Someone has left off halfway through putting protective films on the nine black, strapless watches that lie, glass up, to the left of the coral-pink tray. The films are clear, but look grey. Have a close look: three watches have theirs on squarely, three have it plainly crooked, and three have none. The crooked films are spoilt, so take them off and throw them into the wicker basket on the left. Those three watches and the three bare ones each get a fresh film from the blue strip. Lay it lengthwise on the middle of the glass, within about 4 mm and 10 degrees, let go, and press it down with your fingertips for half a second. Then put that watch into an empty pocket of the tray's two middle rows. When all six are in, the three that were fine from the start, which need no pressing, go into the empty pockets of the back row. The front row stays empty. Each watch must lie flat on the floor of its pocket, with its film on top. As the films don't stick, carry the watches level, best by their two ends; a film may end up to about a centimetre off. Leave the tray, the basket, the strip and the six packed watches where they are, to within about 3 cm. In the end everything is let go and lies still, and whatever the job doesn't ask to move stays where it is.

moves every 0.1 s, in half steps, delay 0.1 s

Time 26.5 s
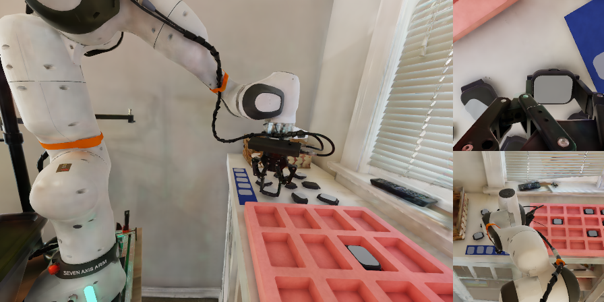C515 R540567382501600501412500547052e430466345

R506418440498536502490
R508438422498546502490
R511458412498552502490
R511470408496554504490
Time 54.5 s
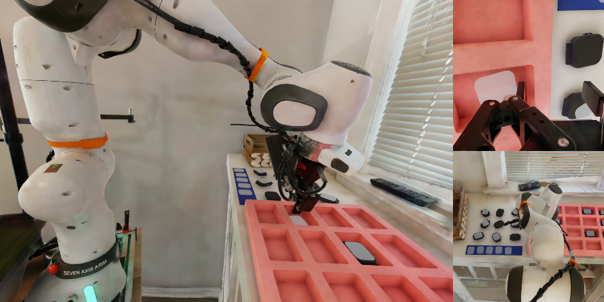C515 R550568362498593537501463593069e436467342

R494508508506498496500
R494506508506498496500
R494506504506498496500
R494506500506498498500
R494506496506498498500
R494506492506498498500
R494506488506498498500
R494506486506498498500
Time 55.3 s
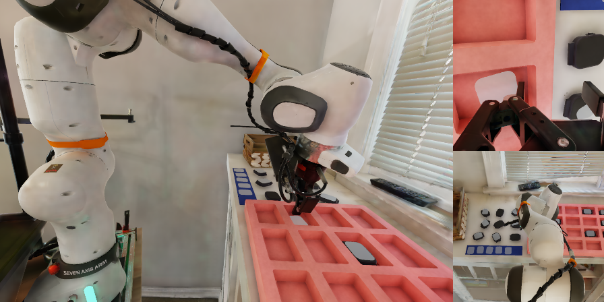C515 R550568361498593536500464593069e437467342

R494506486506498498500
R492506488506498498500
R492506490506498498500
R492506492506498498500
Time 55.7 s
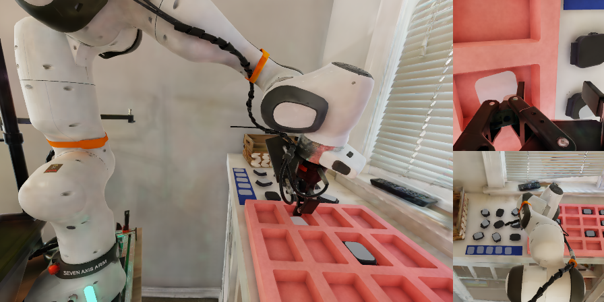C515 R550568360499593536500464593069e437467342

R492506494506498498500
R492506494506498498500
R492506494
R492506496
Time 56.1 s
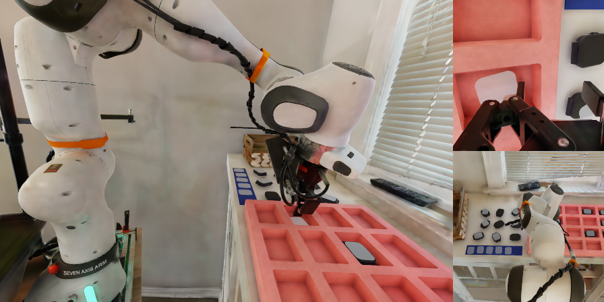C515 R550568360499593537499463593069e437467342

R492506496
R492506496
R492506496
R492506496
R496498498
R502488502
R502476502
R502464502
R500454504
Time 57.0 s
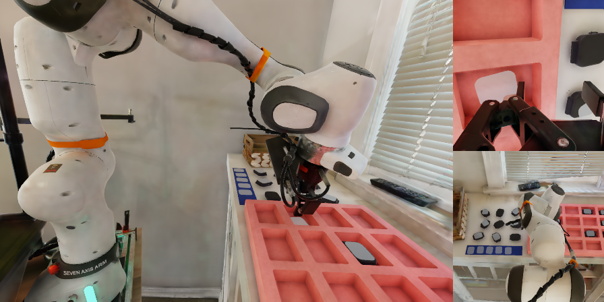C515 R551567360500593538499462593069e436467342

R496446506
R490452488494498502480
R489460468486498504480
R486472450480498503483
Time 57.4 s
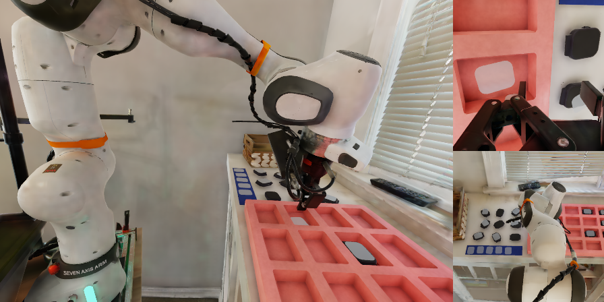C515 R552562358501593536497464593057e436467341

R486480444480498505492
R486484448482498505500
R487486456484498505500
R489484464486500504500
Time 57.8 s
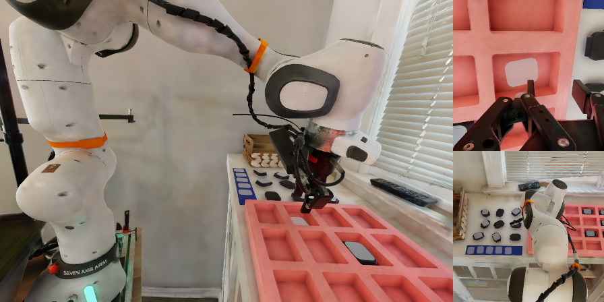C515 R551562350500596527495473596049e435467341

R489484478490500504500
R489488482486500504500
R491492484482498503500
R490494486476498501500
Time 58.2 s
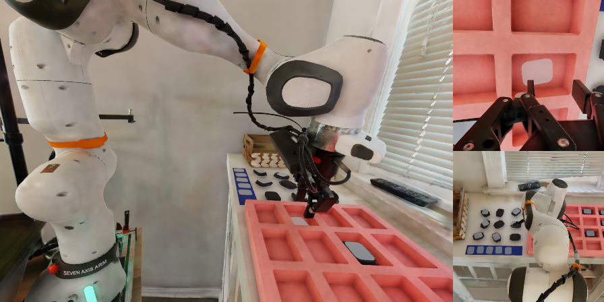C515 R551563345499598521494479598049e435467341

R492492496482500501500
R494496504476498499500
R496498506472498497500
R498500508472498497500
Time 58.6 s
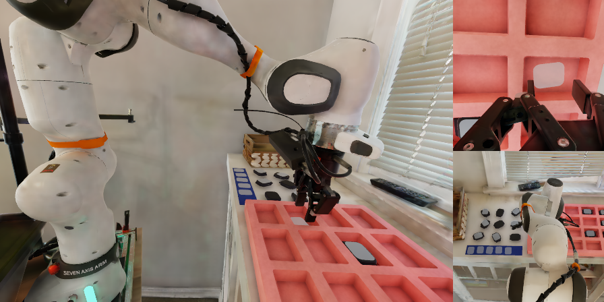C515 R551563343498599512492488599049e435467341

R496500510476498497500
R494498510484500497500
R494496506490502498500
R496494506494502498500
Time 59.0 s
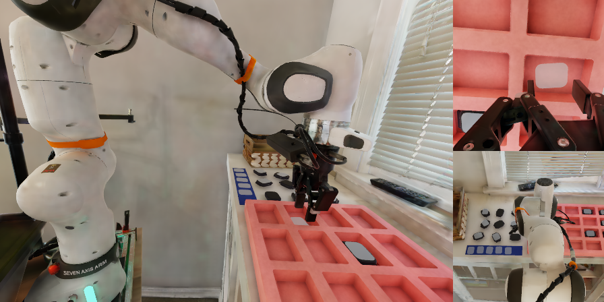C515 R551564343498600502490498600049e435467342

R496494506
R496494506
R496494508
R494494506
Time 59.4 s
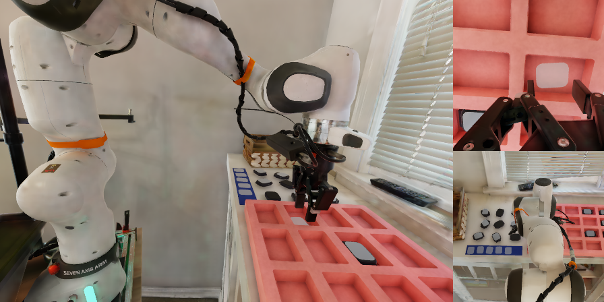C515 R551564344499600500491500600049e434467342

R494496504
R496498500
hold
hold
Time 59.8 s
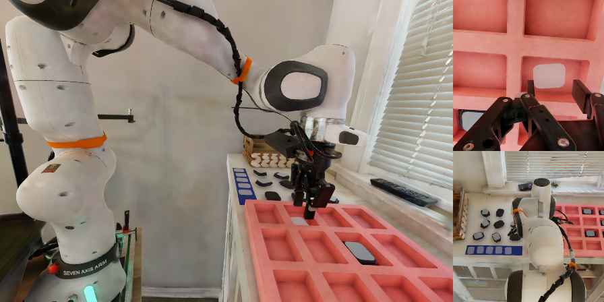C515 R550563344499600500491500600049e433466342

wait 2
R502506498
R502510498500504500500
R502516498
R502520498
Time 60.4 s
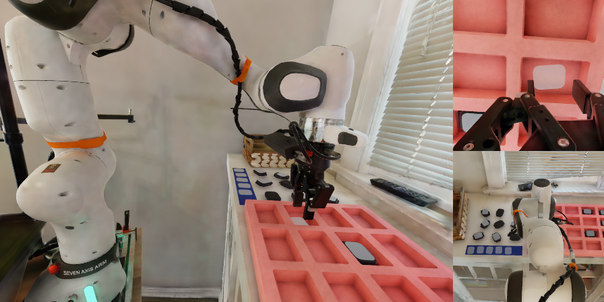C515 R550564344500600500492500600049e433466342

R502522498
R502524498
R502524498
R504526498
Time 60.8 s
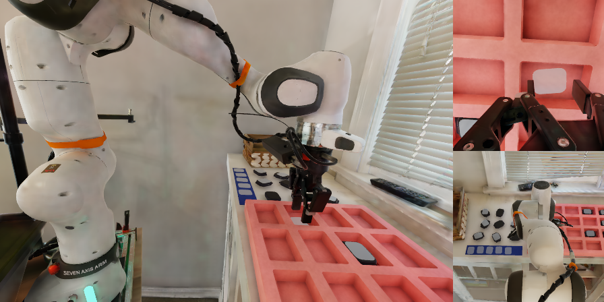C515 R549567344500600500493500600049e433466342

R504524498
R504524498
R506522498
R506520496
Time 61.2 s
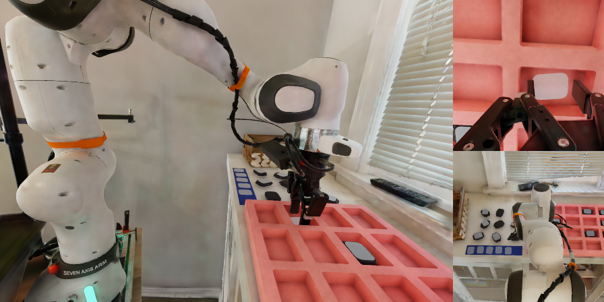C515 R549569344500600500493500600049e433466342

R506520496
R508522496
R508518496
R508514496
